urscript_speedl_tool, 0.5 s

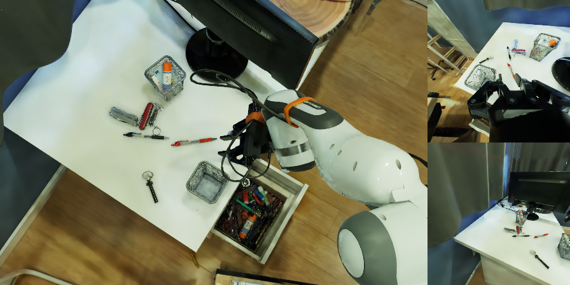R 21 1222 293, -77 64 3, 13 10 99, 41. Camera 1376, -1 97 24, 100 1 0

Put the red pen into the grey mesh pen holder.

speedl(in_tool([-0.032, 0.051, 0.051, 0.10, -0.17, -0.25]), a=5)
rq_move(136)
